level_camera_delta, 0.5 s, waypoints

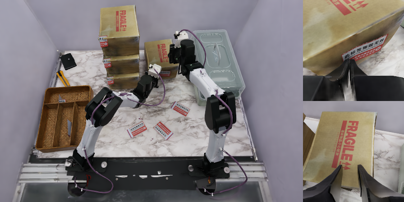R 115 787 693, -31 37 88, 95 8 30, 26. L 39 902 634, 43 14 89, 90 1 -43, 0. Camera 982, 1 89 46, 100 -1 0

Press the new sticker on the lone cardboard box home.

R509532533497484483501 L500500500500500500500
